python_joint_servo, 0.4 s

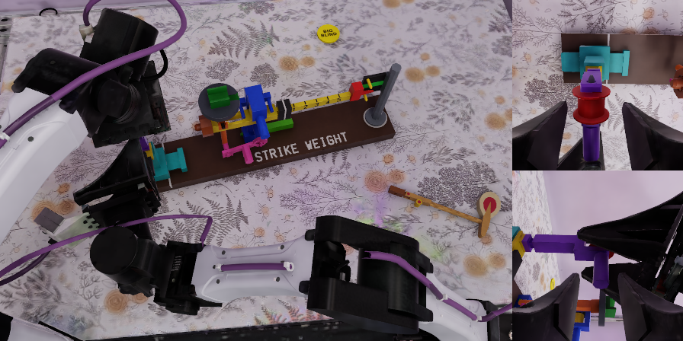R joints 77 130 88 38 61 -88, 283 181 189, 96 27 -3, 2 3 100, 39. L joints -27 91 86 -61 -18 -33, 328 181 185, 49 9 -87, 19 -98 0, 53. Camera -47 19 813, 42 -2 -91, -7 -100 -1
right.servo_j([1.342, 2.273, 1.542, 0.665, 1.069, -1.539])
right.gripper.move(0.039)
left.servo_j([-0.471, 1.593, 1.504, -1.062, -0.311, -0.585])
left.gripper.move(0.053)

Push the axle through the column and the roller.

right.servo_j([1.409, 2.202, 1.441, 0.674, 1.119, -1.516])
right.gripper.move(0.040)
left.servo_j([-0.488, 1.494, 1.581, -1.198, -0.299, -0.579])
left.gripper.move(0.054)
